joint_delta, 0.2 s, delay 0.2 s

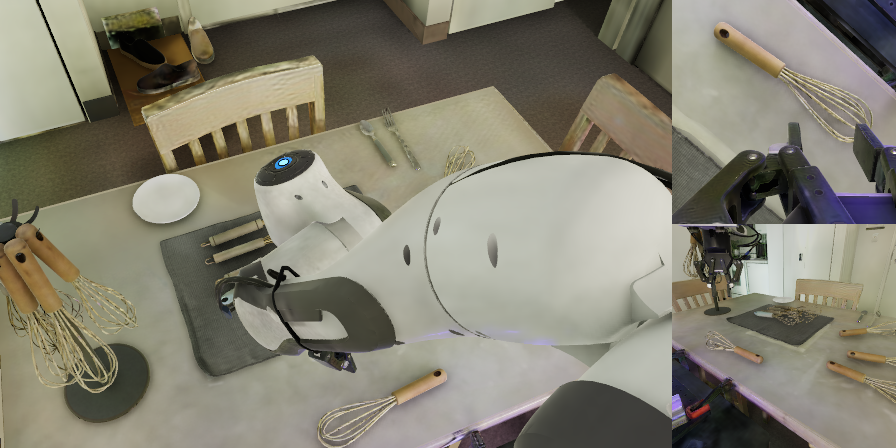R joints 9 -15 1 -155 -9 125 -25, 329 30 184, -21 -18 -96, -65 76 0, 41. Camera -28 204 958, 59 -24 -77, -37 -93 0

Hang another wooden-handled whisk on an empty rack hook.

R499418415392456632240501
